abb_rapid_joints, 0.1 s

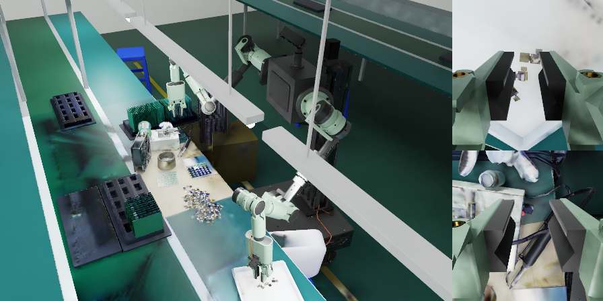R joints 149 -99 -44 -106 -58 137 34, 438 -449 166, -1 -7 -100, -100 2 1, 25. L joints 46 76 -122 -82 9 132 -10, 424 690 75, -5 6 -100, 55 -83 -8, 19. Camera 867 1535 1282, -28 -78 -56, -94 34 0
T_ROB_R: MoveAbsJ [148.8,-98.8,-43.6,-105.8,-58.3,136.5,33.5], vmax, fine, tool0;
T_ROB_R: g_MoveTo 25.1;
T_ROB_L: MoveAbsJ [46.0,75.7,-121.7,-82.4,8.5,131.7,-9.8], vmax, fine, tool0;
T_ROB_L: g_MoveTo 18.5;

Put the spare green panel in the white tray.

T_ROB_R: MoveAbsJ [150.3,-100.7,-46.7,-98.5,-54.8,132.0,43.3], vmax, fine, tool0;
T_ROB_R: g_MoveTo 27.1;
T_ROB_L: g_MoveTo 19.6;
